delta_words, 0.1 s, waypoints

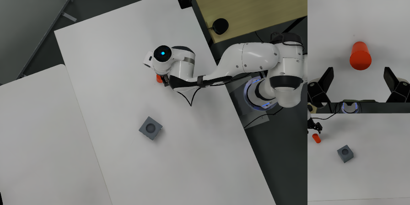R 38 1393 367, 1 100 1, -34 -1 94, 86. Camera 1504, 0 99 16, 100 0 0

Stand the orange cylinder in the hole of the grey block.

R left 4 down 16 away 8 tipleft 1
